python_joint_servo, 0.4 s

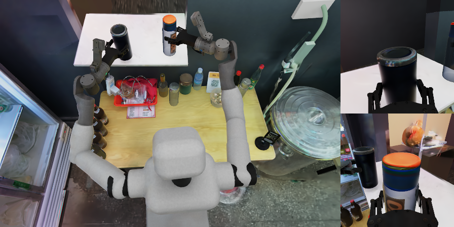R joints 69 14 -17 -67 24 46 45, 648 -15 639, 55 83 -9, 83 -56 0, 64. L joints -53 46 18 -96 -62 42 -5, 628 229 616, 89 -46 0, -46 -89 0, 72. Camera -133 44 1348, 45 -3 -89, -8 -100 0
right.servo_j([1.211, 0.243, -0.299, -1.178, 0.415, 0.808, 0.789])
right.gripper.move(0.064)
left.servo_j([-0.923, 0.800, 0.314, -1.673, -1.083, 0.730, -0.086])
left.gripper.move(0.072)

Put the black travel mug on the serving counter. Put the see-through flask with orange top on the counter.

right.servo_j([1.265, 0.139, -0.333, -1.063, 0.392, 0.754, 0.737])
right.gripper.move(0.023)
left.servo_j([-0.999, 0.742, 0.392, -1.549, -1.017, 0.680, -0.136])
left.gripper.move(0.031)
